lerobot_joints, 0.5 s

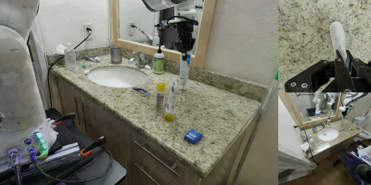R joints -12 25 -2 -92 -12 119 87, 658 -191 174, -1 -18 -98, 99 -11 1, 10. Camera -88 -580 388, 66 61 -45, 68 -73 2
{"j1.pos": -11.7, "j2.pos": 24.7, "j3.pos": -1.5, "j4.pos": -92.2, "j5.pos": -11.8, "j6.pos": 118.9, "j7.pos": 87.3, "grip.pos": 12}

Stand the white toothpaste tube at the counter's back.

{"j1.pos": -11.6, "j2.pos": 24.1, "j3.pos": -1.4, "j4.pos": -90.7, "j5.pos": -11.5, "j6.pos": 115.9, "j7.pos": 87.1, "grip.pos": 0}
